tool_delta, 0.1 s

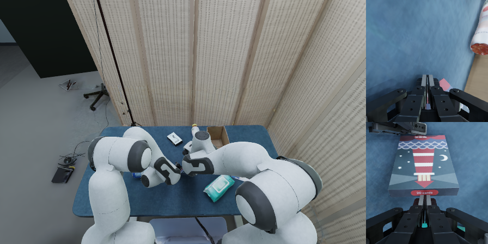R 80 949 528, -3 100 3, 67 0 74, 1. L -22 1065 596, 54 61 58, 43 -79 44, 1. Camera 1085, 0 72 70, 100 0 0

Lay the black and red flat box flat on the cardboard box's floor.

R517499495500499500499 L495503500499498500499
